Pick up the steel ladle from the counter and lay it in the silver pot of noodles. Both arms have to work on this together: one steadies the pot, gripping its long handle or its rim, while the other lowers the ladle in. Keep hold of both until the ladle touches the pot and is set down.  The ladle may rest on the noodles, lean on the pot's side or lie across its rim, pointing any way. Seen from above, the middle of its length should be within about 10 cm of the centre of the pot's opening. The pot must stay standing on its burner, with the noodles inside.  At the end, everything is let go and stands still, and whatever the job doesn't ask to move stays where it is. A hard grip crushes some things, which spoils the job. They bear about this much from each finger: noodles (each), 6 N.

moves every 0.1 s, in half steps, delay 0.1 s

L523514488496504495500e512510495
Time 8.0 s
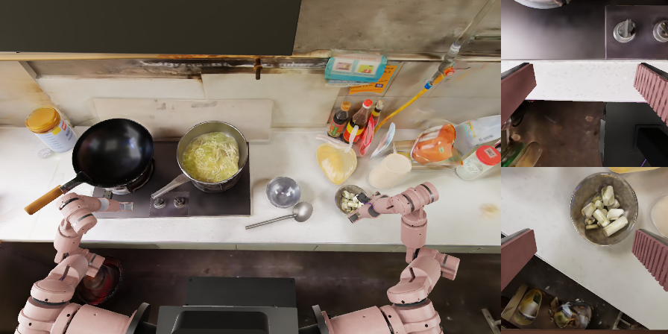C562 R598773351502594533579478558081e628744301 L377775354502596529600497501082e353749305

L583546458487516487500e548534482
L646568426477528477500e582554467
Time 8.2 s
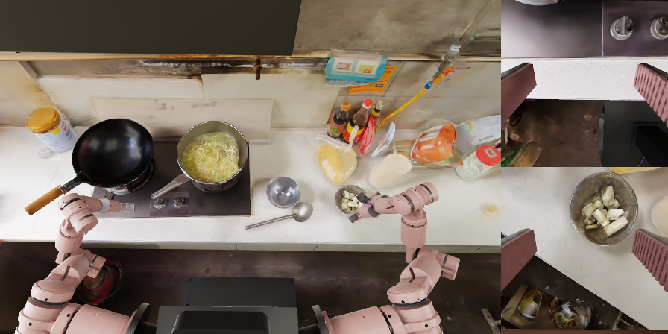C562 R598773351502594533579478558081e628744301 L384779350508597524600493496082e357752304

L676566402474534469500e601558455
L661546405478530471500e596548452
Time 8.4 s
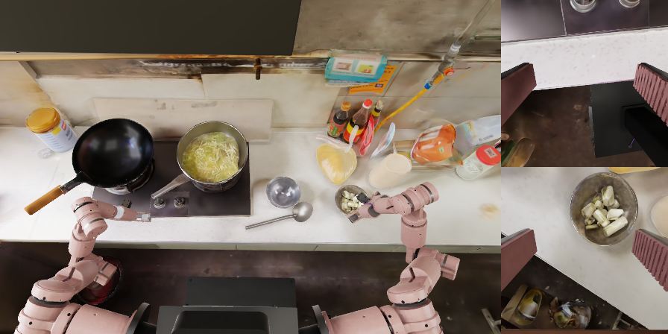C562 R598773351502594533579478558081e628744301 L403786340521597513597481485082e367758300

L607524433486520480500e566528467
L542506472495508492500e527510486
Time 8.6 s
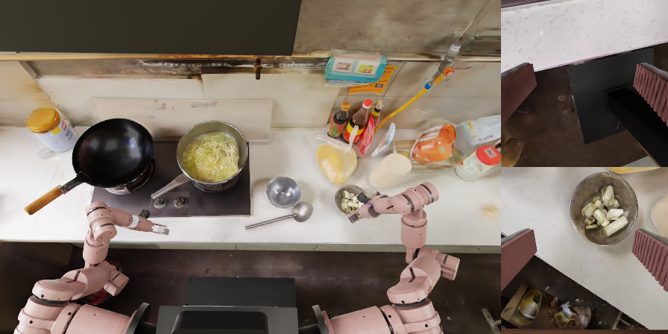C562 R598773351502594533579478558081e628744301 L416789332530595506593472478082e373761296

L510502492
hold
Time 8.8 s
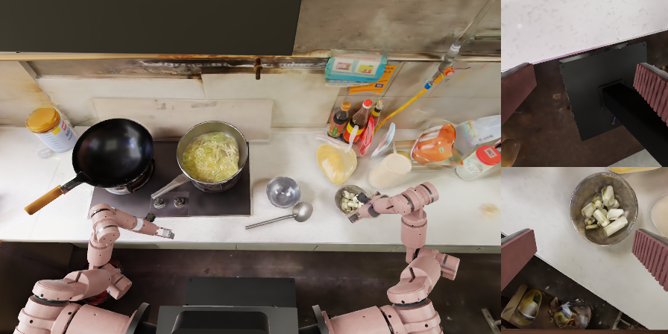C562 R598773351502594533579478558081e628744301 L417789332531595505593471477082e375762295

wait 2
L506502501e504500500
L524504507500506496500e508500502
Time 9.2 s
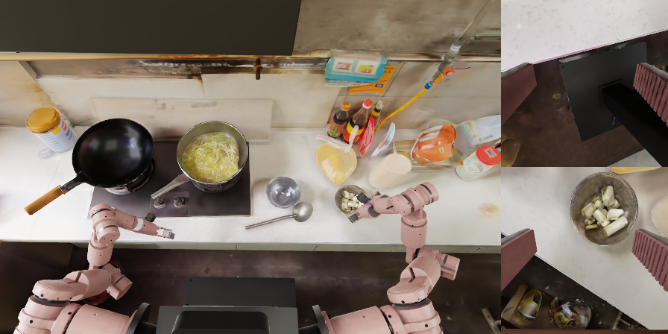C562 R598773351502594533579478558081e628744301 L417789332531595506593471477082e375762295

L547506514502512492500e514498504
L568508522502516492500e523496509
